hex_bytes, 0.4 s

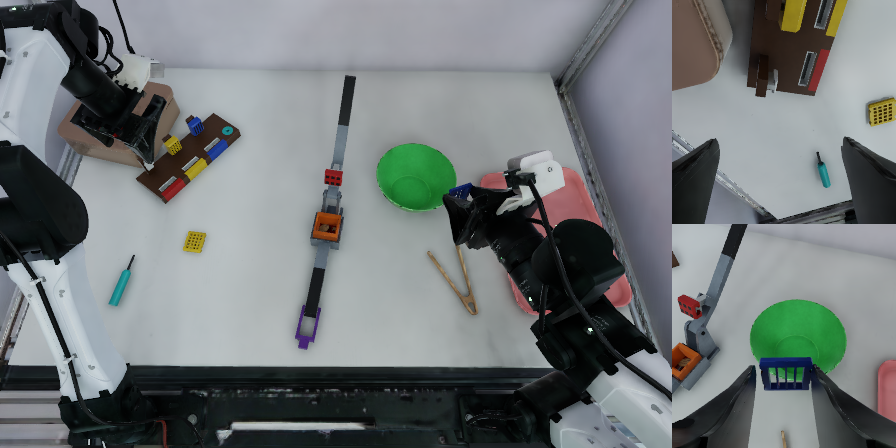R 196 492 296, -34 11 93, 94 -1 35, 35. L -368 584 448, 12 98 16, 90 -4 -42, 89. Camera 715, 1 90 44, 100 -2 0

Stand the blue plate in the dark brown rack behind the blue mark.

800800800800800800C189D281A9E57EE926967000
